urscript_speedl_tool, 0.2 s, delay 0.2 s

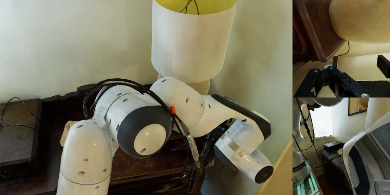R 273 814 712, -21 37 91, 19 -89 41, 73. Camera 1018, 0 68 73, 100 0 0

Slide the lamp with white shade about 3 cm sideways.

speedl(in_tool([-0.003, -0.002, -0.004, -0.02, -0.03, -0.02]), a=5)
rq_move(0)
